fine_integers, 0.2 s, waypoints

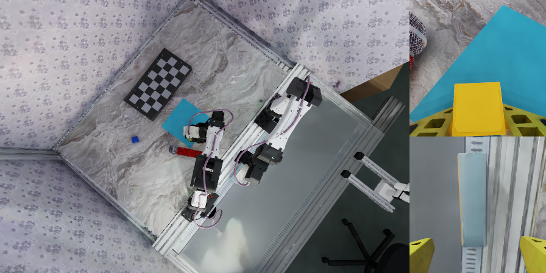R -60 14 115, -1 26 -97, 100 7 0, 76. L 250 57 29, 57 42 -71, 64 -77 6, 30. Camera 113 105 1087, 7 -8 -99, -78 -63 0
-5992,1377,11519,-20050,-21541,-2647,7634,24970,5749,2941,-25478,-9638,-10903,2994

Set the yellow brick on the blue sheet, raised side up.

-6011,1374,11519,-20060,-21533,-2648,7522,24755,6930,2309,-24877,-8813,-10904,0
